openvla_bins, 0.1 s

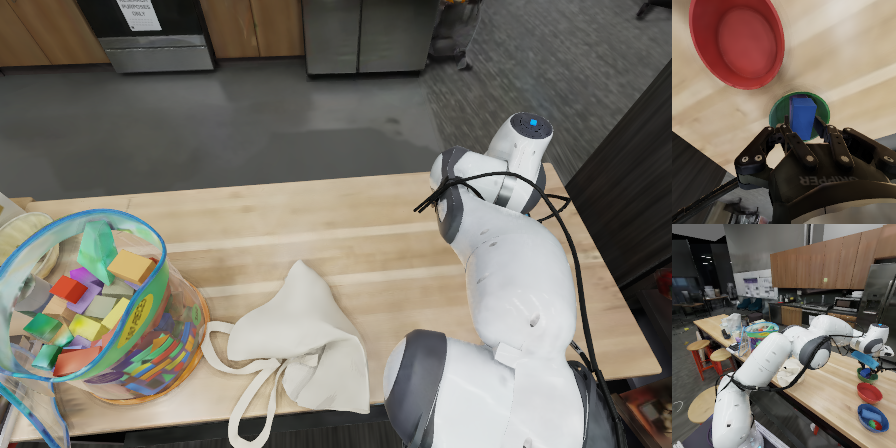R 341 -28 913, 5 41 91, -93 -31 19, 48. Camera 826, 0 -53 -85

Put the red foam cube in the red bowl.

128 128 128 128 128 128 140
